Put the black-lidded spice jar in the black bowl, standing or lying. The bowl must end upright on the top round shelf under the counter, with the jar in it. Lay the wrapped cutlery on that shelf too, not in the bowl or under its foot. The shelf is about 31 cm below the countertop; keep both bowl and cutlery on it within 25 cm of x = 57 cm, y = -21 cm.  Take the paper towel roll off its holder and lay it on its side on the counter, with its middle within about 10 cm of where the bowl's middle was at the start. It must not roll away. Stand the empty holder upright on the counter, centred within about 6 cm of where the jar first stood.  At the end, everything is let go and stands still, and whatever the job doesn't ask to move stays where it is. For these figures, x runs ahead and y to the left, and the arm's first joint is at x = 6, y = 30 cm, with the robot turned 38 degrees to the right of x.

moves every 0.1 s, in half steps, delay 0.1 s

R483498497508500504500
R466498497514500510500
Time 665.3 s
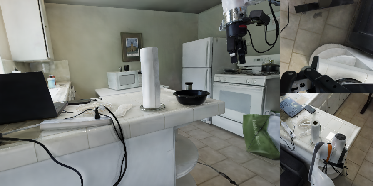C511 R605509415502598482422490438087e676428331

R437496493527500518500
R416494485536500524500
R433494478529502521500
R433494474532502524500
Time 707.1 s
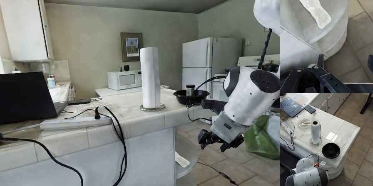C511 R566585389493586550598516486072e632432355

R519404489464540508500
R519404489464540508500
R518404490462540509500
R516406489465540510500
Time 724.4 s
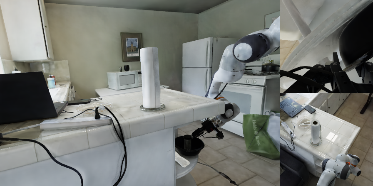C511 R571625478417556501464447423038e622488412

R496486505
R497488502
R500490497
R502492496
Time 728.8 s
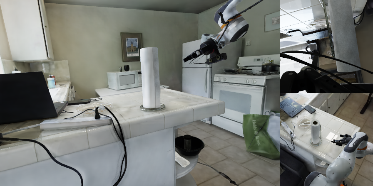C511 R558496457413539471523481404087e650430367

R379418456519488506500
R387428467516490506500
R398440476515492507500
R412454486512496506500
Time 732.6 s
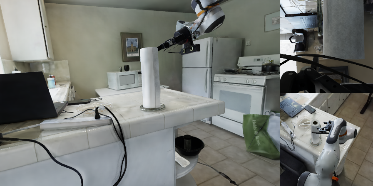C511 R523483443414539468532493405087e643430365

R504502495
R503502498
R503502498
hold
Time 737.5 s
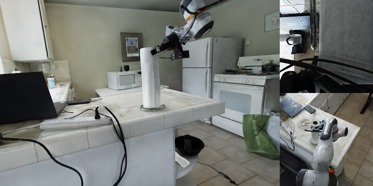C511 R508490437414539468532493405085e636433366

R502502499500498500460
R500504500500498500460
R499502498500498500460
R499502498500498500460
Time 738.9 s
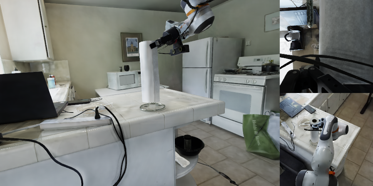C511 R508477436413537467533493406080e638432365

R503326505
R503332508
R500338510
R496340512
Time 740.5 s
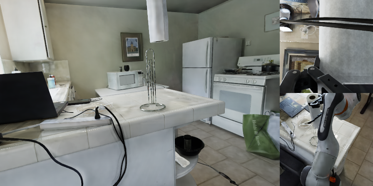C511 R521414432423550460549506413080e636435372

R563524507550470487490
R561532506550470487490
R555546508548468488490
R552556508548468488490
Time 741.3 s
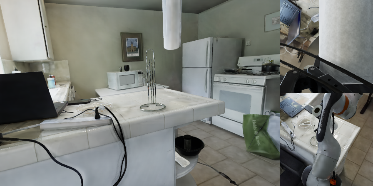C511 R539429431445576465577529443080e638434372

R530566494531478495490
R523562498529482497490
R519570499530480498490
R516576499533480499490
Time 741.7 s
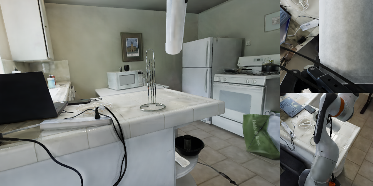C511 R543439430453582468584531456080e641431366

R514574500533480499490
R514580495535480498490
R515582494535478498490
R514576495535480498490
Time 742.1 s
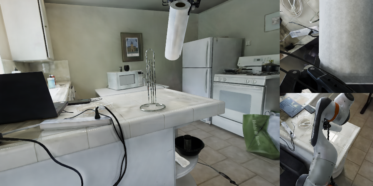C511 R546452430460588474590532470080e646429361

R515578497536478499490
R516580499538476498490
R516574499536478499490
R516576499538478498490
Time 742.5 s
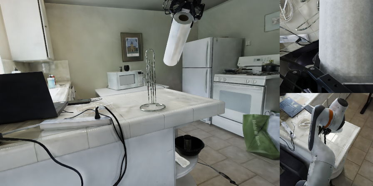C511 R549465430467592481594531485080e651427355

R517578500538476498490
R516570499536478499490
R516572499538476498490
R516574501540476499490
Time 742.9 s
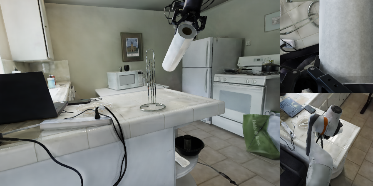C511 R552478429472596490596528500080e656426351

R514564502539478500490
R514568500539476500490
R516568501539474500490
R514562502537476501490
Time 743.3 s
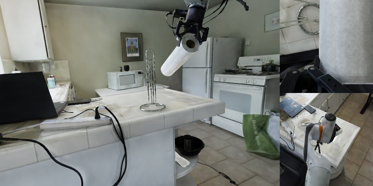C511 R555492429477597501596523516080e660426347

R512564504539476500490
R512566504540474499490
R510558503539474500490
R511560502539474500490
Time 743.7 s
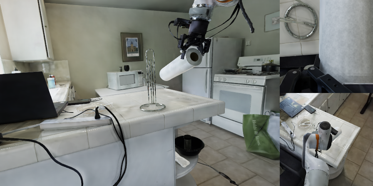C511 R559505428481597512594515530080e663426344

R511560502539472500490
R508550504537474501490
R508554504536476502490
R507556507536476502490
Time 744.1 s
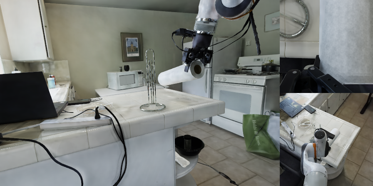C511 R561518428483596523590506542080e665426342

R506546508531480503490e512500496
R500550507525484504490e502500506
R491554509517490507490
R483554507514492510490
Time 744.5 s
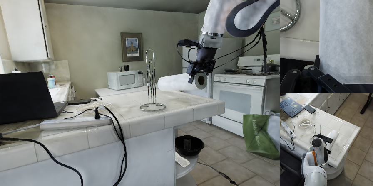C511 R565529427483594531587499550080e664426343

R477558509511496509490
R474554511509498509490
R473534514507498510490
R473526517507498510490
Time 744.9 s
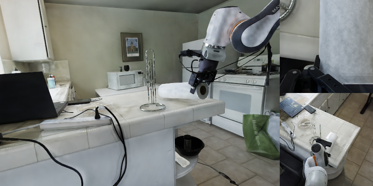C511 R566540426483593532586498552080e661426345

R474518518507500510490
R475520517509500509490
R476512514506500508490
R476512514506500508490
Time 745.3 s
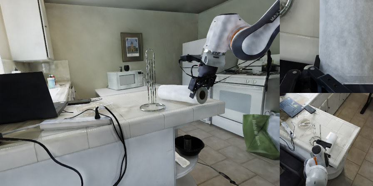C511 R565544427482593533586498552080e658426347

R475508513506500508490
R475508513506500508490
R476508512506500508490
R476510512506500508490
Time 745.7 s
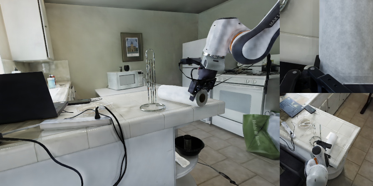C511 R565547427483593533586498552080e656426349

R475508510506500508490
R475502510506500508490
R475500510504498509490
R477500509504498509490
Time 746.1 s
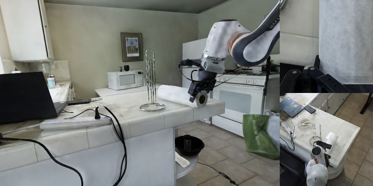C511 R565548427483593533586498551080e655426349

R477500509504498509490
R477500509503498508490
R477500509503498508490
R477500509503498508490
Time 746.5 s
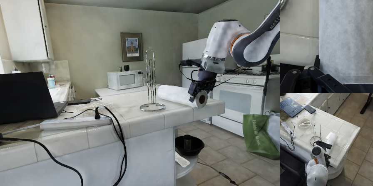C511 R565548428482593533586498551080e655426349

R477500509503498508490
R479500508505498507490
R479500505503498505490
R479500505503498505490
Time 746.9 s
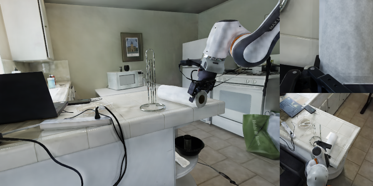C511 R565548428481592534586498552080e655426350

R481500504
R482500503
R493500500501500502490
R505502497
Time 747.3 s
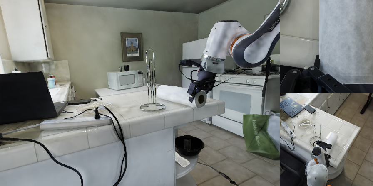C511 R564548428481592534585499552080e655426350

R507500495500500500514
R507500495500500500507
R507500495500500500507
R505500497
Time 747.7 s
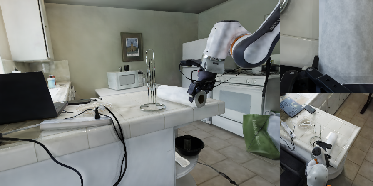C511 R565549428481592534586498552087e655426350

R500494500
R497492502
R497490502
R496490501
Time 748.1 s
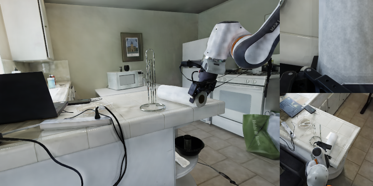C511 R565549428481592534586498552087e655426350

R496490501
R496492501
R498492501
R500470500
R500446500
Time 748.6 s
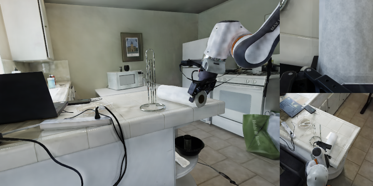C511 R565548428480592534585499552087e656426348

R502418499
R503398498496502498500
R499404491492508499500
R494416487488514501500
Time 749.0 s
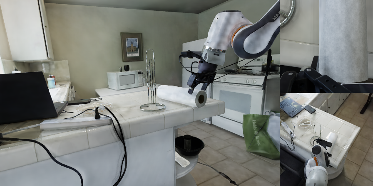C511 R564535430479591536586499550087e661426345

R485438489482526505500
R478454489476534507500
R469462490471542511494
R461464490469546512494
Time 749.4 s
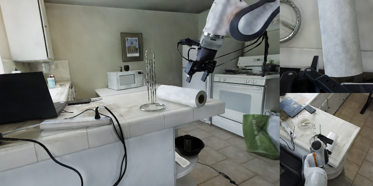C511 R563525430480592533593507537086e665426342

R457464491469548512493
R454466493468550510500
R451468493468550510500
R449468494466550511500
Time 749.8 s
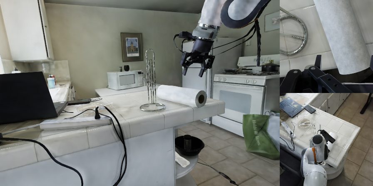C511 R558517430479594527598518513079e664426342

R448468495466550511500
R448468495466548511495
R448468495466548511493
R448468495466548511494
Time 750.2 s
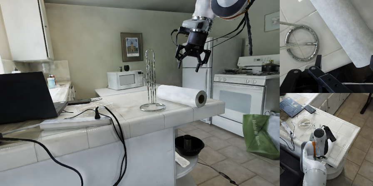C511 R553510430477595521595526486073e661426344

R448468495466548511500
R448468495466548511500
R448466495468548513500
R449466497468548513500
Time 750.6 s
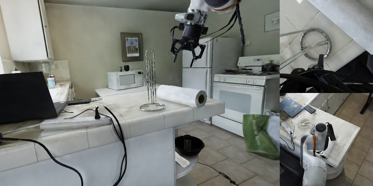C511 R548503431474595515586530460072e658426346

R449466497466548511493
R451466496466548511493
R449466497466548511493
R449466497468548513500
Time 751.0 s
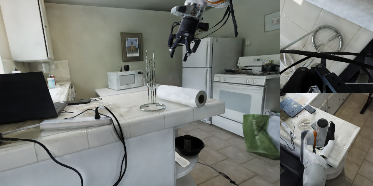C511 R543496431469594511571531436064e656426348

R448466495468548513500
R448466495468546513500
R448466495466546511495
R448466495466546511495
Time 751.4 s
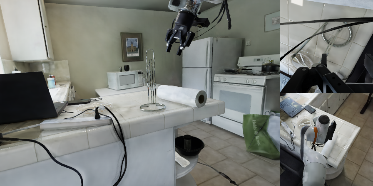C511 R537489432463593508550527418062e654426349

R449466497466546511494
R446466496468546513500
R448466495468546513500
R448466495468546513500
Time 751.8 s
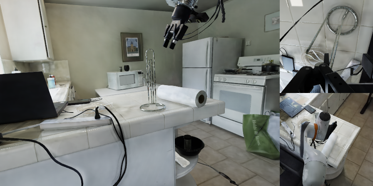C511 R532482433458590507525520405056e652426350

R449466497468544513495
R449468497468542513500
R453478496471534511495
R456486497474530508500
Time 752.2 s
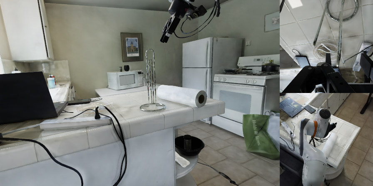C511 R527475433452588507502509400051e651427351

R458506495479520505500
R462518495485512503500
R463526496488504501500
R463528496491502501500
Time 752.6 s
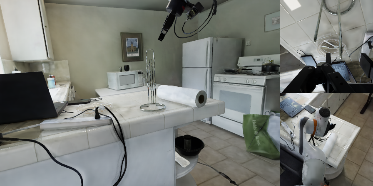C511 R525475433452587507493504400051e649427352

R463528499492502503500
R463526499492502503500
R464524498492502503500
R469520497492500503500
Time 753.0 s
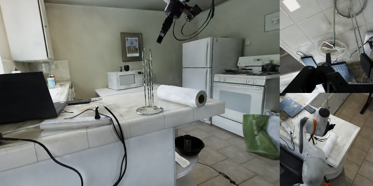C511 R523478434452587506492503400051e648427353

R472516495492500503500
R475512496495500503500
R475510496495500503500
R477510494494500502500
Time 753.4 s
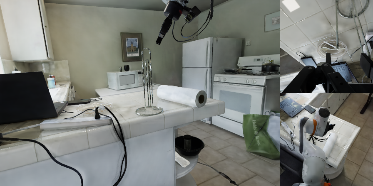C511 R522478434451587506491502400051e647427354

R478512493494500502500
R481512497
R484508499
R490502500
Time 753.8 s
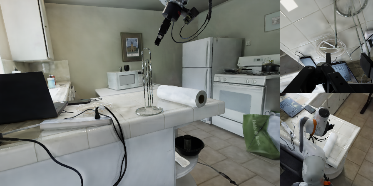C511 R520480433451587504491500400051e646428354

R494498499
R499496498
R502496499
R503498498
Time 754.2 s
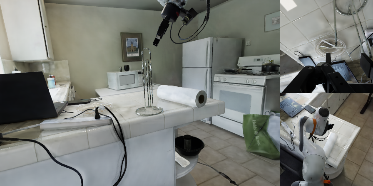C511 R519479433450587504491500400051e645428355

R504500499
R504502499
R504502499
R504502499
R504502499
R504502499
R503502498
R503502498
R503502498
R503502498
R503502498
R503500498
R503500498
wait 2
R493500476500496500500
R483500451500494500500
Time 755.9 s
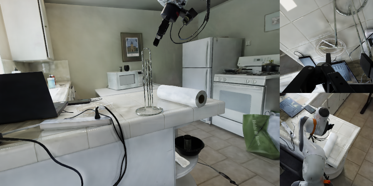C511 R519480433451587504491500400051e645428355

R472502429500492500500
R466502416500492500500
R463520433501494502500
R462536456
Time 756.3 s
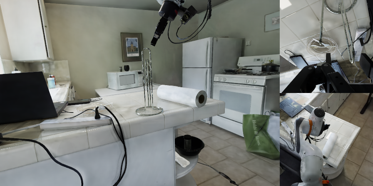C511 R514480421451587500496498400051e645428353

R461556483
R458570500
R457566508
R458556510
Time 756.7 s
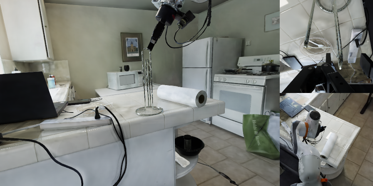C511 R510489418450587501496499400051e644428353

R467534509
R476516507
R481504508503500500460
R485498506503500500460
